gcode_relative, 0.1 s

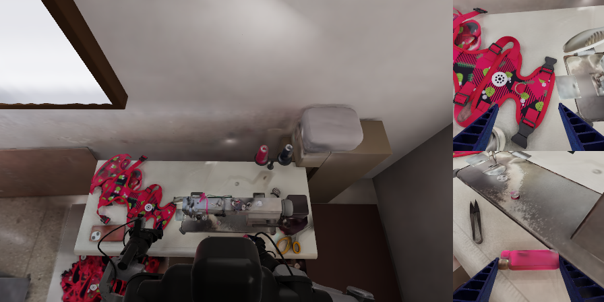R 214 -93 35, 61 55 -57, 68 -74 1, 74. L 284 331 126, 76 -6 -64, -9 -100 0, 80. Camera 64 -34 1297, 45 2 -89, 1 -100 -1

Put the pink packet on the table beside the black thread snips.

T1 G91 G1 X-1.1 Y6.0 Z-5.0 A-0.2 B0.0 C0.4 S55.0
T2 G91 G1 X0.0 Y0.0 Z0.0 A0.0 B0.0 C0.0 S80.3
